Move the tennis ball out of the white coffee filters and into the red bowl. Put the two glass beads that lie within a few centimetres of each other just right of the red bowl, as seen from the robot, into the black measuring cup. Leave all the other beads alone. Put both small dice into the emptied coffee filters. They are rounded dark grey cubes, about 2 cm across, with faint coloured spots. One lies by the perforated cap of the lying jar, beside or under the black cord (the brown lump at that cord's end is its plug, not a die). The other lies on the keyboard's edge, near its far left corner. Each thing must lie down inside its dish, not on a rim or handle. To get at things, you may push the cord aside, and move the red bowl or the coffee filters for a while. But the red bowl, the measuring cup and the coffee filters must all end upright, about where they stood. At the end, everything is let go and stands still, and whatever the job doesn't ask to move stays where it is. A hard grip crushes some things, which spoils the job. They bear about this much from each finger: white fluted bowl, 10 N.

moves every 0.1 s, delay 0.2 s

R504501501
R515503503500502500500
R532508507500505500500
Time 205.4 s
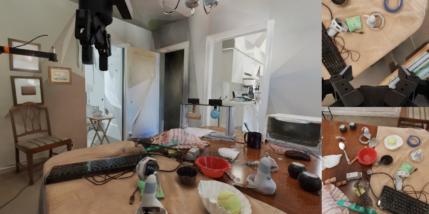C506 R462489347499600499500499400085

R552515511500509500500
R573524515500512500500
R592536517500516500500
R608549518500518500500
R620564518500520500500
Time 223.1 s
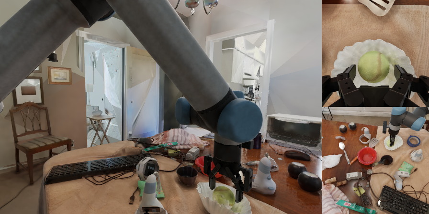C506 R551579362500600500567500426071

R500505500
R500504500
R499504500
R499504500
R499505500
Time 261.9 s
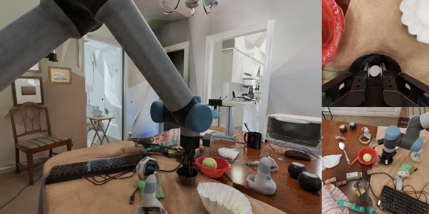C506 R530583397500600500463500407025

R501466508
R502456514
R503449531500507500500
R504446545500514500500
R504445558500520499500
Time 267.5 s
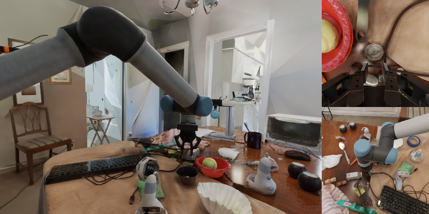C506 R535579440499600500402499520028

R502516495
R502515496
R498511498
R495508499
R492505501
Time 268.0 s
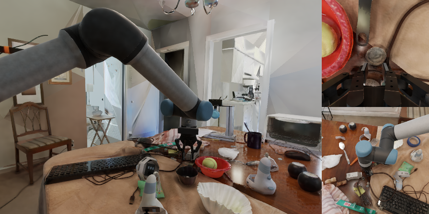C506 R535583438500600500402500520028

R489503502
R487502503
R487501504
R487499504
R487497505
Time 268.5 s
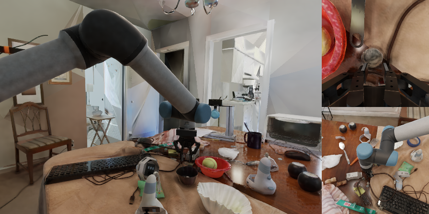C506 R533585439499600500402500521028

R487496505
R487496505
R490496504
R493496503
R496490502
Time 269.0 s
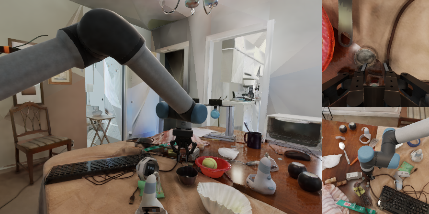C506 R529586440499600500402499521028

R499484501
R501477501501504499500
R502472501500507499500
R504472505500515500500
R506474510500520500500
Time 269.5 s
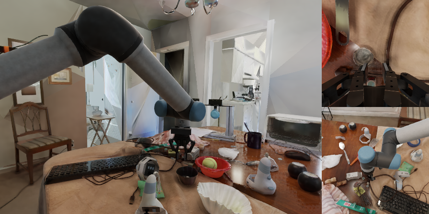C506 R528583441500600500402500521028

R507480512500521500500
R507485513500519500500
R506490511500516500500
R505495510500513500500
R504498508500510500500
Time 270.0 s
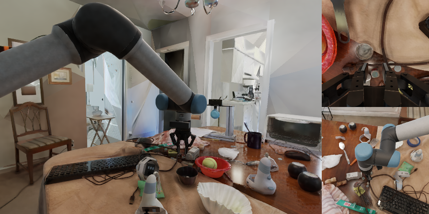C506 R529576443500600500408500539028

R503500507500509500500
R503500506500507500500
R503501505500507500500
R502501505500506500500
R502501504500506500500
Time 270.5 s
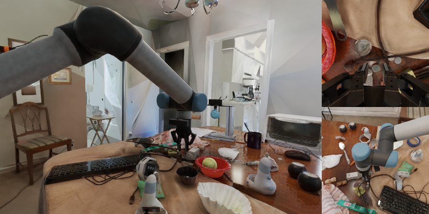C506 R530575446500600500413500549028

R502501504500505500500
R502501504500505500500
R502501504500504500500
R502501504500504500500
R502501503500504500500
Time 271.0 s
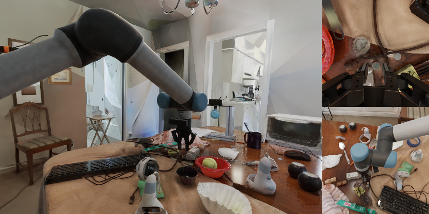C506 R531575447500600500416500554028

R502502503499504501500
R502502503499504501500
R502502503499505501500
R502501503500505500500
R502501503500505500500
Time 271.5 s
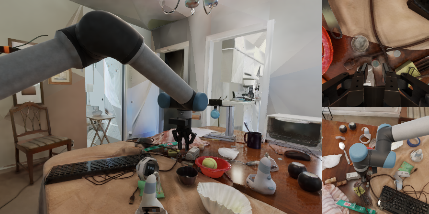C506 R531575449500600500418500557028

R502501502500503500500
R501501501
R501502501
hold
hold
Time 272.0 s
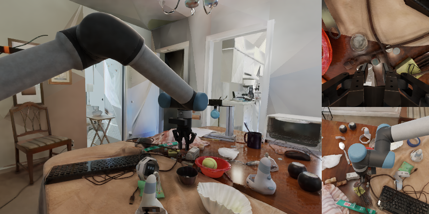C506 R532575450500600500421500561028

hold
hold
hold
hold
hold
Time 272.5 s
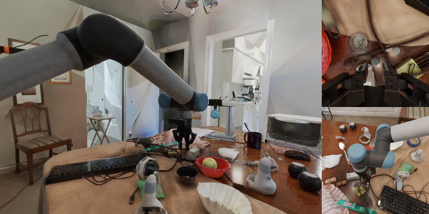C506 R532575450500600500421500561028

hold
R500503499500499500500
R499507498500497500500
R499510498500497500500
R499513498500496500500
R499514498500496500500
R499514499500495500500
R499512499500496500500
R500511499500496500500
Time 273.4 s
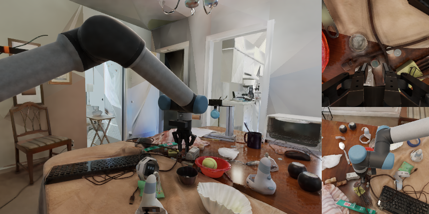C506 R531578450500600500419500558028

R500511499
R500510499
R500510499
R500509499500499500500
R500508499
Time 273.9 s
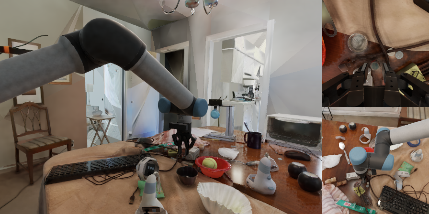C506 R531581450500600500417500555028

R500508499
R500507499
R500507499
R500506499
R500506499
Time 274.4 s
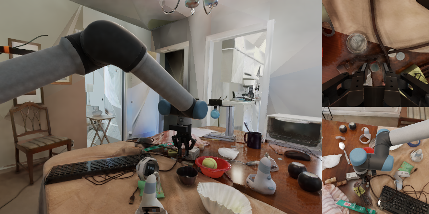C506 R531583450500600500416500555028

R500506499
R500505499
R500505499
R500504499
R500505499
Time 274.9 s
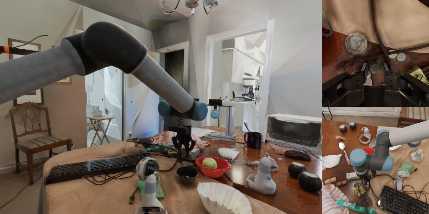C506 R531584450500600500416500555028

R500505499
R500505499
R500505499
R500505499
R500504499
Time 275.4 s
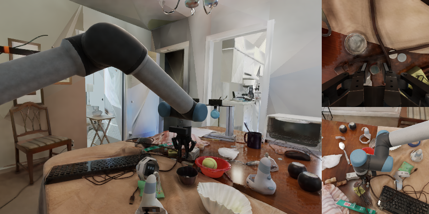C506 R531585450500600500416500555028

R500503499
R500502499
hold
hold
hold
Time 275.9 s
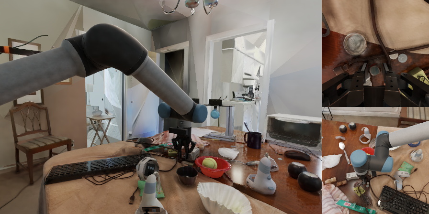C506 R531587449500600500416500555028

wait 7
R500499500500499500472
R500499500500499500472
R500499500500499500472
hold
R500499500500500500479
R500499500500500500478
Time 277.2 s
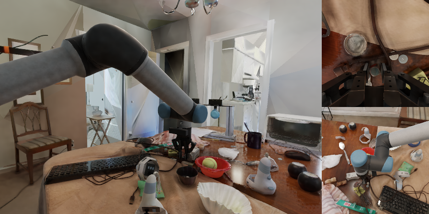C506 R531587449500600500416500554022

R500499500500500500478
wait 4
R500489500
R500478500
R500460500
R500445500
R503435486500497500490
R505429472500494500490
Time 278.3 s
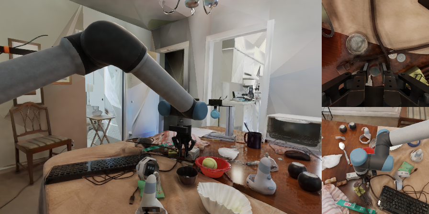C506 R531582449500600500416500554022

R508430454500487500490
R510433440500481500490
R508450450500483500490
R509453444500480500490
R509453441500477499490
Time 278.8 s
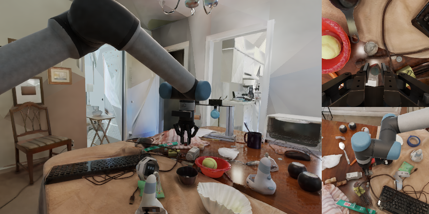C506 R533562440500600500411500546022

R511450433501474499490
R512446427501471499490
R509458443500477500490
R509456442500477500490
R509455440500476500490
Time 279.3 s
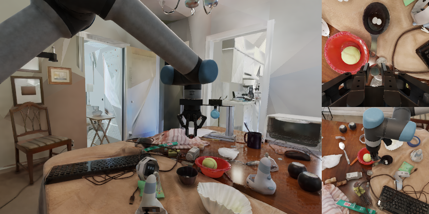C506 R536548421500600500403500523022

R510453437500475500490
R510451434500474500490
R510454438500476500490
R509458443500478500490
R506469459500484500490
